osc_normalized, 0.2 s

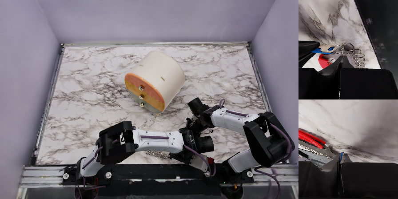R 140 -109 20, -9 45 -89, -42 -83 -38, 4. L 92 -76 32, 9 -8 -99, -89 43 -12, 3. Camera -164 38 965, 49 0 -87, -1 -100 0

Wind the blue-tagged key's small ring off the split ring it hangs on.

[0.000, 0.000, -0.002, 0.000, 0.000, 0.000, 1.00, 0.003, 0.011, 0.011, -0.174, 0.085, -0.020, 1.00]
